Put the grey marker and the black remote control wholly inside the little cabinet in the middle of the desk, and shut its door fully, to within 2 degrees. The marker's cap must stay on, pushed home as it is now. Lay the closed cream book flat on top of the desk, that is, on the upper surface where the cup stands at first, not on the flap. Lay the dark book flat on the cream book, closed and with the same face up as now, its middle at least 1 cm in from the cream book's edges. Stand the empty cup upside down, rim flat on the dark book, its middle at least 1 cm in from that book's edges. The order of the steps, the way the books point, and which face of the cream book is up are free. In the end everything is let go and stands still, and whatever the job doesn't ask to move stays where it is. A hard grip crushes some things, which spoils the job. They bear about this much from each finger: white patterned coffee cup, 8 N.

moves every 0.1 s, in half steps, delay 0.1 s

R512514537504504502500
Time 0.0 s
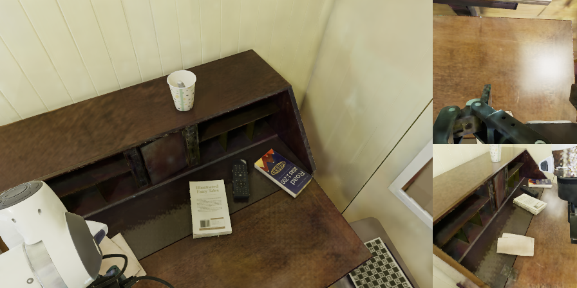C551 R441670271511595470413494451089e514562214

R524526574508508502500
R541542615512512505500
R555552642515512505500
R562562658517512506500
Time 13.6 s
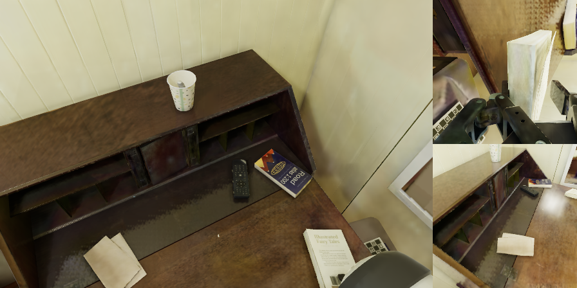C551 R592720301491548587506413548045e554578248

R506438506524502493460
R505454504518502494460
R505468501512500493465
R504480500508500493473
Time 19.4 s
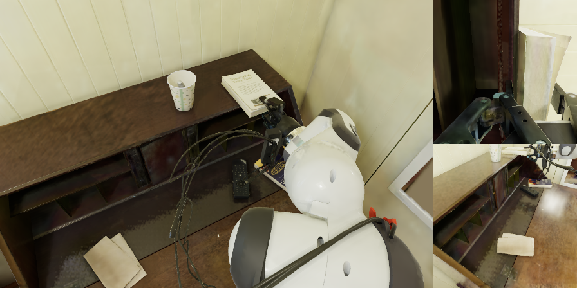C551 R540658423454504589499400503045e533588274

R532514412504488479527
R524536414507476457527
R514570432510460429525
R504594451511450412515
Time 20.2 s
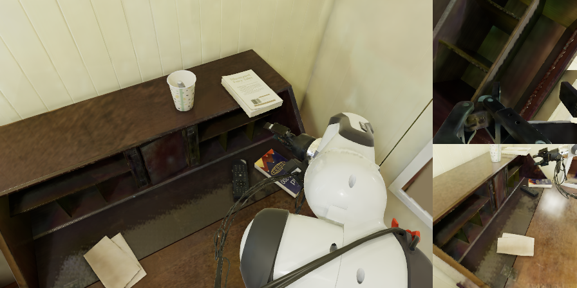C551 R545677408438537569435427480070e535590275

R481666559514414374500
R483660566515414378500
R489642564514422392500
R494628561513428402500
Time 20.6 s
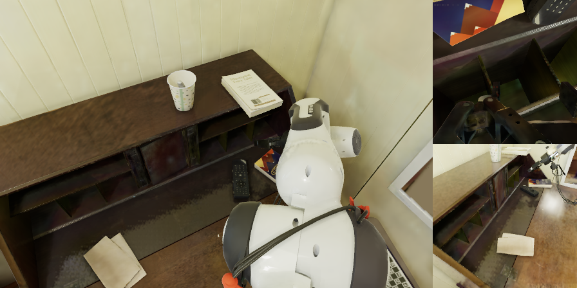C551 R541698414446568549420476445070e529601285

R503590545507450433500
R508556530504470459500
R515530517501484478500
R519516510499490487500
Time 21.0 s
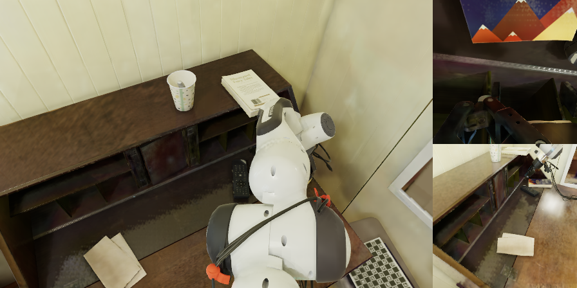C551 R539708419456579543428497430070e525609290

R516512504498494489500
R511514503498494492500
R503514501497494495500
R497512499496496498500
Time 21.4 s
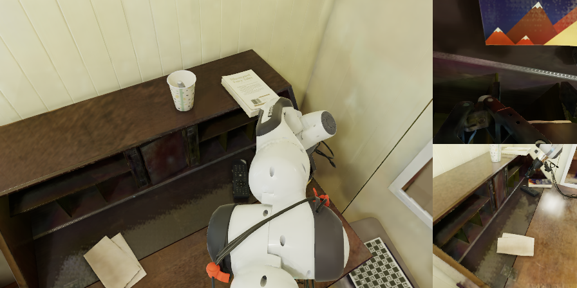C551 R542708420458580542429500429070e525611291

R495508499
R495502499
hold
R501496497
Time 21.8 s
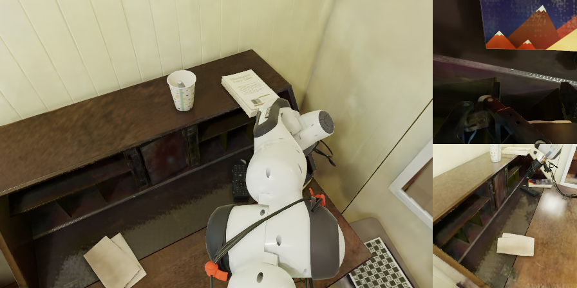C551 R541710420458581541431500428070e524613292

R501496497
hold
hold
hold
hold
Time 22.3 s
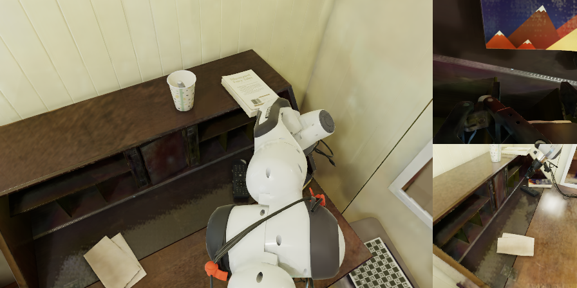C551 R541710420458581541431500428070e524613292

hold
hold
hold
R508522507500502500500
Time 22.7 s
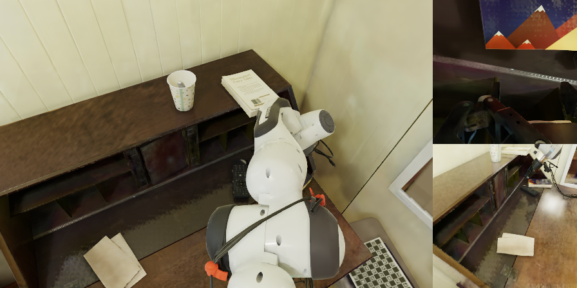C551 R541710420458581541430499429070e524613292

R518544515500506500500
R521562513
R520572511
R531556498500506496500
R541536488497506490500
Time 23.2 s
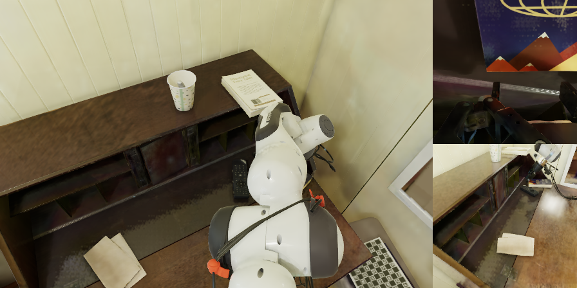C551 R544718418459582539429497430070e525616293

R558516464489510481500
R573510439479512473500
R591512401468514465500
R595512373461512460500
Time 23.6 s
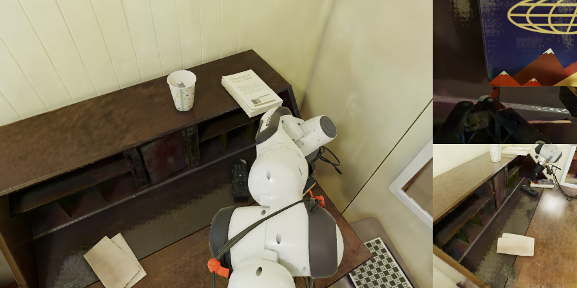C551 R552720413468589533426498433071e524615293

R591508354457508458500
R585506344455506459500
R580506340458504460500
R578506339461504460500
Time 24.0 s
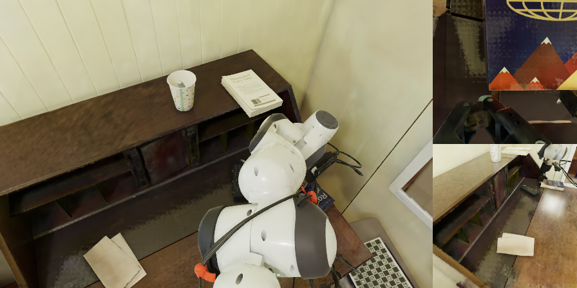C551 R568722394490599512424501435071e519610291

R574510341475504473500
R572512345487506486500
R574512348497504495500
R575512347
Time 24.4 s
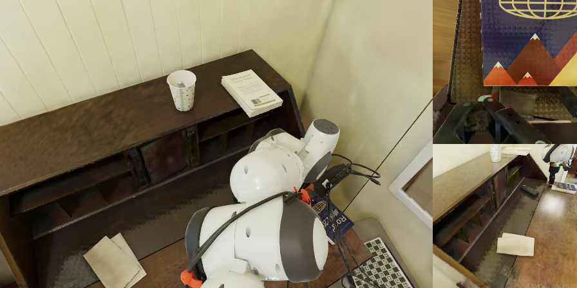C551 R580725373502600500421502438071e516604288

R568506359503496501500
R557504372505492501500
R539500401506490503500
R526496425508488502500
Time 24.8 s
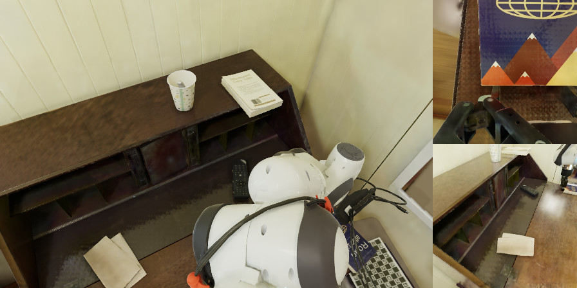C551 R592728353503600498421501439071e519598284

R506490462508490502500
R491488489510492501500
R473456521510494501500
R459428540509494499500
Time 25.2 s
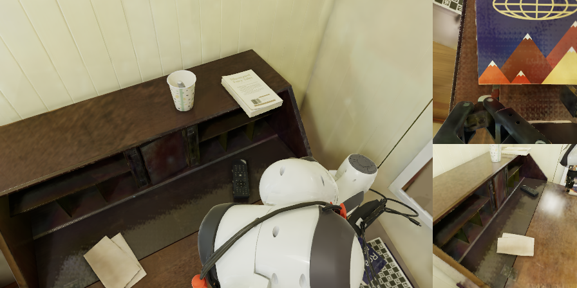C551 R594728348502600498422501437071e521595282

R487412545511524503518
R517404541513558506518
R569420523514596513516
R607440509516622516506
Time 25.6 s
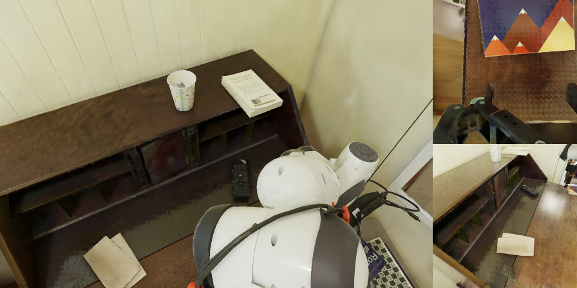C551 R594716354501600503410502456089e522592279

R625474497517638520500
R633500490513646522500
R622538480506642522500
R609566473500636521500
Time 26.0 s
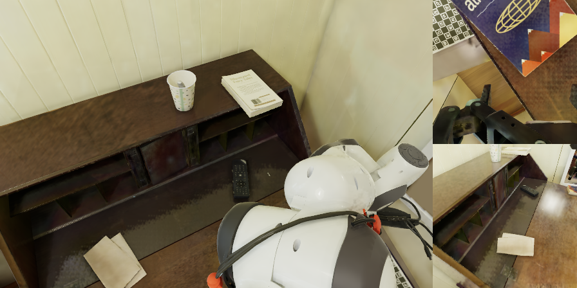C551 R613712349495599510404492527089e529594280

R577592469495612519500
R553608464491594517500
R526602480494560510500
R508590498498532504500
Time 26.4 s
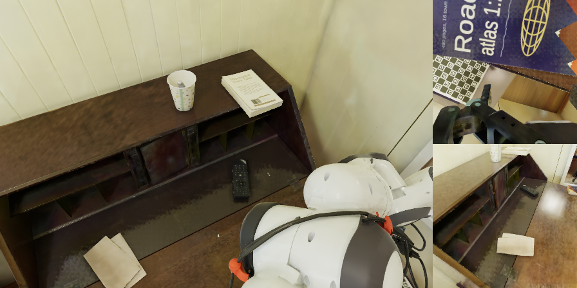C551 R623725340491599509431488572089e536601284

R492558502501520502500
R486532499504518500500
R477524481506524499500
R469524463505532497500
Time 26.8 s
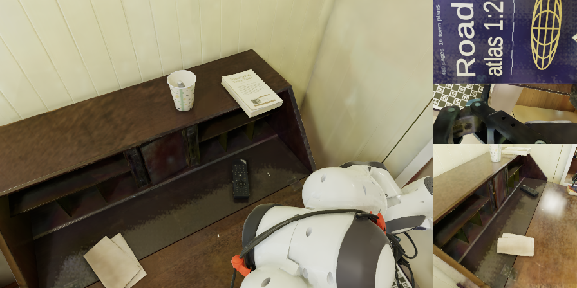C551 R622730339491599509439487578089e536604285

R446524434503536498500
R420526410503540501500
R401526398502544503500
R388526391500546504500
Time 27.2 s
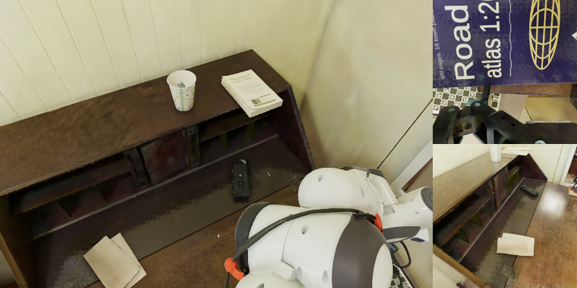C551 R619730332496599512453487587089e533601284

R391526399500546504500
R500500500500500500500
R500500500500500500500
R502500508
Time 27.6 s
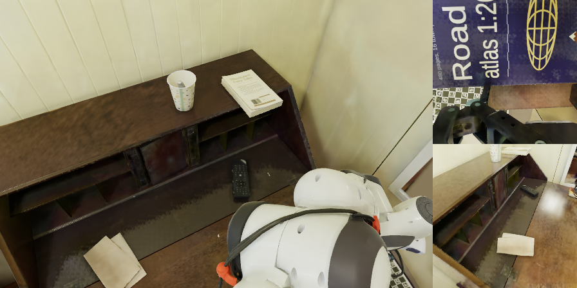C551 R617730329496599512457488590089e530598283

R503500505
R505500504
R505500504
R520496502501494502500
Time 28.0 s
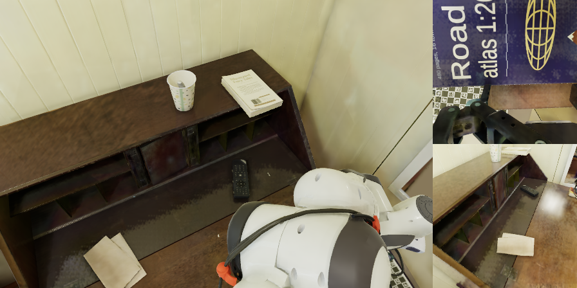C551 R617730330496599512457488589089e531598283

R534492499502492503500
R528512496502492503500
R517534493502494503500
R494538485501500502500
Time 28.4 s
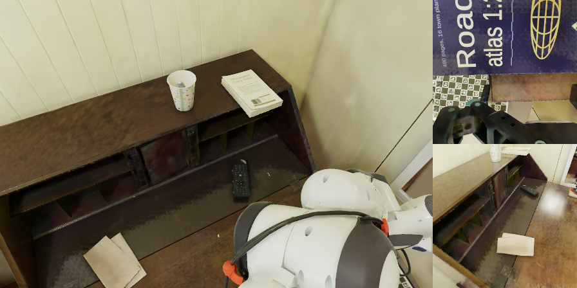C551 R620729329494599512455486588089e533598282

R477532481500504500500
R470520476501516497500
R468512468502526496500
R461506458504540495500
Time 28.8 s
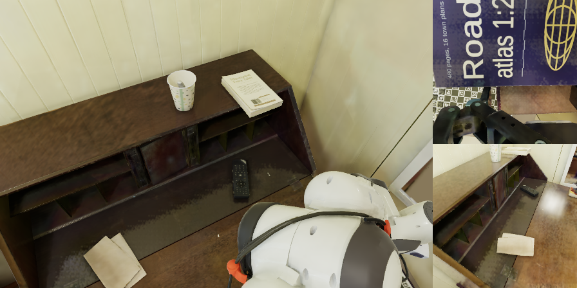C551 R618734326493599510459488590089e534599283

R453500451502548496500
R444494447502554496500
R440488449502556496500
R445486458502548496500
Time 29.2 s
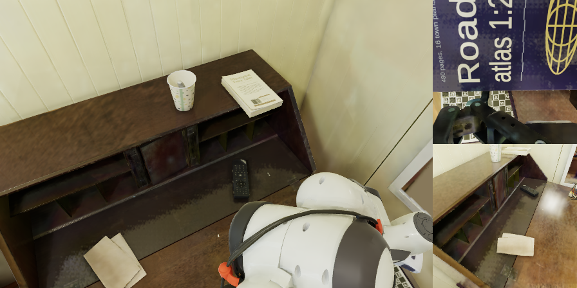C551 R613736320496599511480489597089e530597282

R455484466503538498500
R473482477503526498500
R488482484505518497500
R510456490505512497500
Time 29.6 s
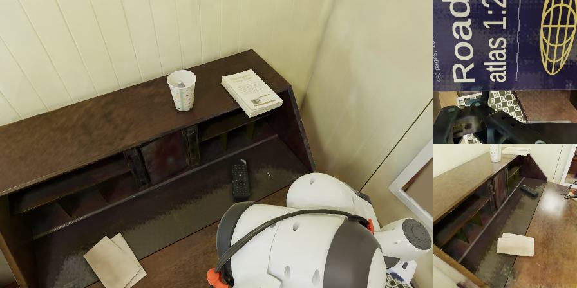C551 R609736316498599510493490599089e527594281

R528430493505510497500
R520414458518504503500
R501408426532500511500
R463426392555498519500
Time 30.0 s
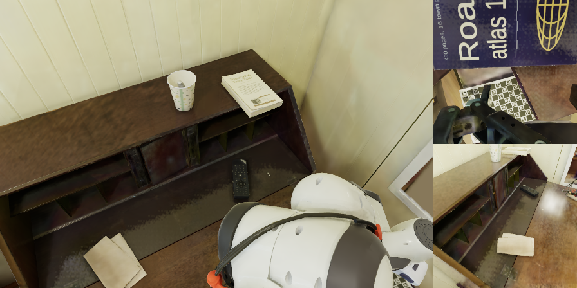C551 R614728313499599513495487599089e529589275

R432442375575496526500
R402472395594502522500
R388492426601506515500
R390514474599512500500
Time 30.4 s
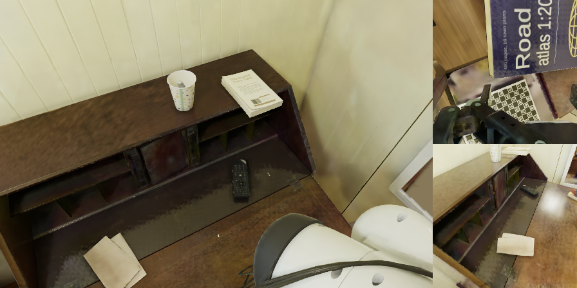C551 R606725297486586550500450586089e539580263

R401534504591516489500
R435532512559514486500
R467532503528508488500
R492524498508504491500
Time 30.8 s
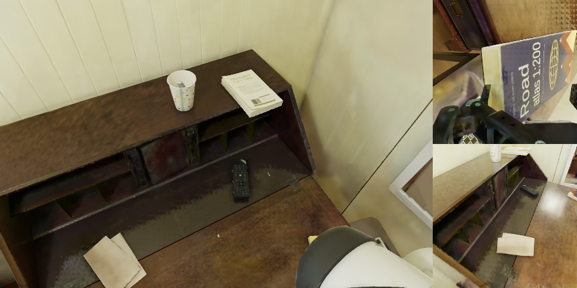C551 R593728297491560579504420560089e547580259

R504512500502504492500
R508506498500504493500
R510506494499506494500
R507508492497504495500
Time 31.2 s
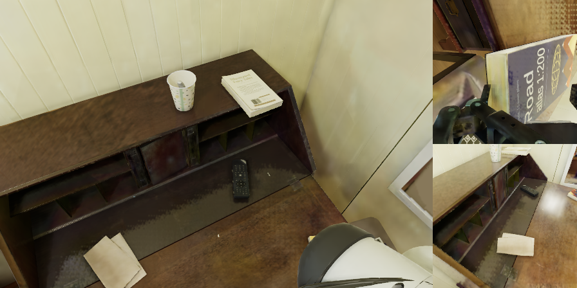C551 R593728298492559581503419559089e548582260

R502508492
R497510490
R496508493
R497504495
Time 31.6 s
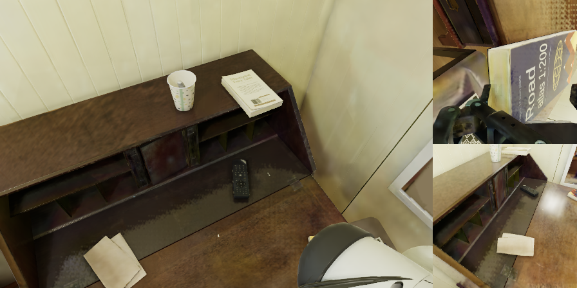C551 R594729297494559580502420560089e548582260

hold
hold
hold
R498498504
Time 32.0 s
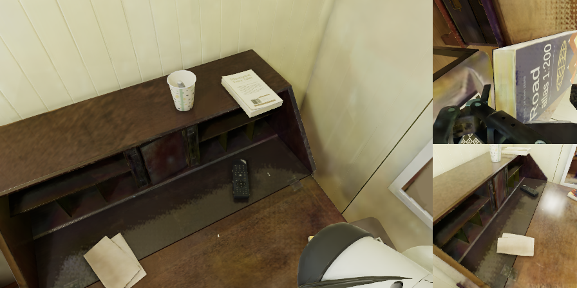C551 R593729297494560580502420560089e548582260

R498498504
R499498503
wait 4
R502516524503496501500
R505534548503492501500
R504544558503492501500
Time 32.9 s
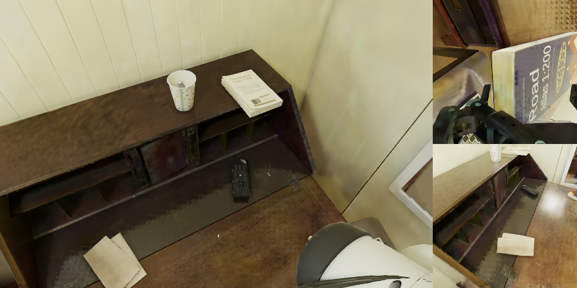C551 R593730299494560580501420560089e548583262

R501552557501492502500
R500546539
R502536524
R507500508506498503500
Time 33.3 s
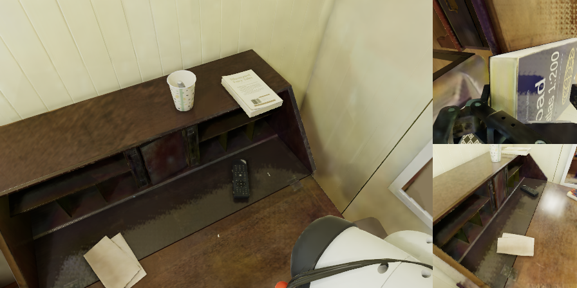C551 R592735306491560580499420560089e549586266

R509466499511500503500
R509446492516502504493
R508432486519502505493
R502424480522500506482
